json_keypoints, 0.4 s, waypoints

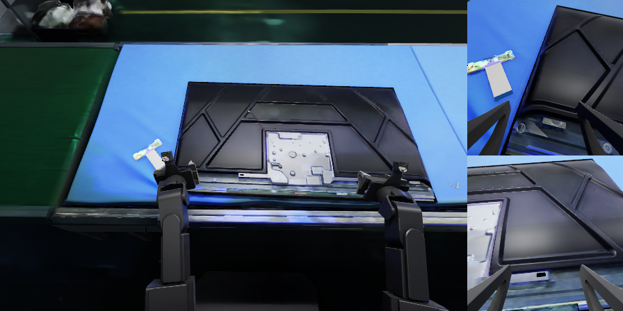R 441 -336 126, 84 -8 -54, -11 -99 -3, 76. L 469 280 126, 84 12 -53, 18 -98 7, 77. Camera 141 98 806, 48 1 -88, 1 -100 0
{"right": {"points": [340.7, -326.4, 191.0, 446.8, -288.3, 127.9, 436.0, -383.5, 125.0]}, "left": {"points": [368.8, 265.8, 189.5, 478.3, 232.6, 128.9, 460.7, 327.6, 122.5]}}

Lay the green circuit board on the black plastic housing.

{"right": {"points": [350.9, -382.8, 200.0, 453.6, -354.3, 129.4, 437.6, -441.3, 126.5]}, "left": {"points": [394.8, 282.1, 197.0, 501.3, 258.3, 129.5, 477.9, 345.5, 122.6]}}
